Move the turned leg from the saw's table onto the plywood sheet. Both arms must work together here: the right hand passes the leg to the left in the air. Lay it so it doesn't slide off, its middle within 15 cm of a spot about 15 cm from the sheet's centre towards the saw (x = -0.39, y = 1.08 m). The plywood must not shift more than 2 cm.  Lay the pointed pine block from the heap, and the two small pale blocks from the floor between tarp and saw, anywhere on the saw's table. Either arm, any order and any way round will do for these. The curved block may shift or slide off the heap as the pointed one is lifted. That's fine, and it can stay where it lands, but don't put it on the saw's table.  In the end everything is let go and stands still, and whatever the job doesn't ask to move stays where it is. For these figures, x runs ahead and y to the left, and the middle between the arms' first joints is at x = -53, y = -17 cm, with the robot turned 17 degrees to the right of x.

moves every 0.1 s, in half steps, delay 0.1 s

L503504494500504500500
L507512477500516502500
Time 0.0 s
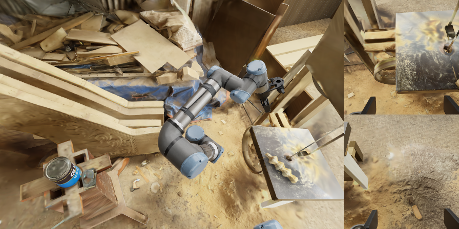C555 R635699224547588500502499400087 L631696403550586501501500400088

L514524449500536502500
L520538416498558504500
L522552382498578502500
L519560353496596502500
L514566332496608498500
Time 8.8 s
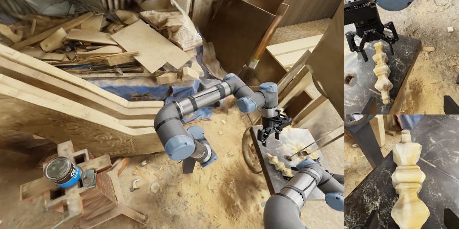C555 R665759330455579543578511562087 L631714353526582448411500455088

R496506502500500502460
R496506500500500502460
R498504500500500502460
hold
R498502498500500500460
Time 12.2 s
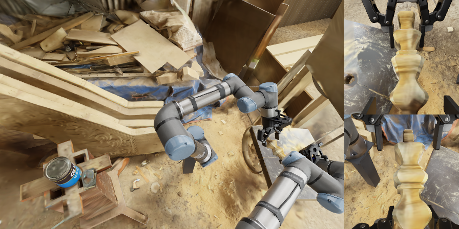C555 R641716333474582550589501545046 L631714353526582448411500455088

R500490500
R500492500
R500496500
hold
hold
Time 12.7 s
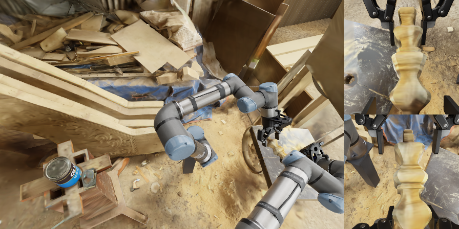C555 R641714333474582551589500545046 L631714353526582448411500455088

hold
hold
L500500500500500500460
L500500500500500500460
L500500500500500500460
hold
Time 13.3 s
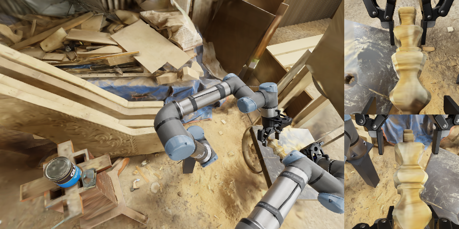C555 R641714333474582551589500545046 L631714353526582448411500455079

L500500500500500500460
L500500500500500500460
L500500500500500500460
L500500500500500500460
L500500500500500500460
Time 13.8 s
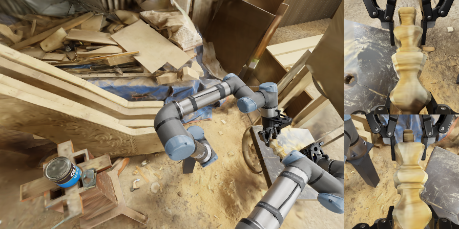C555 R641714333474582551589500545046 L631714353526582449411500455046

hold
hold
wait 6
R500500500500500500524
R500500500500500500524
R500500500500500500524
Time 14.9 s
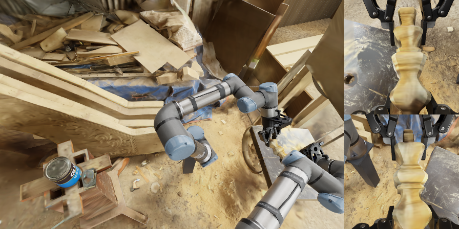C555 R641714333474582551589500545046 L631714353526582449411500455046

R500500500500500500524
R500500500500500500523
R500498500500500500509
hold
hold
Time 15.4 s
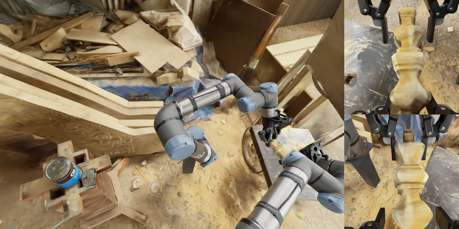C555 R641714333474582551589500545070 L631714353526582448411500455046

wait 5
R511470479500500500518
R519438460500500500518
R524408436500500500518
R526388420502500500518
R519380408502500498510
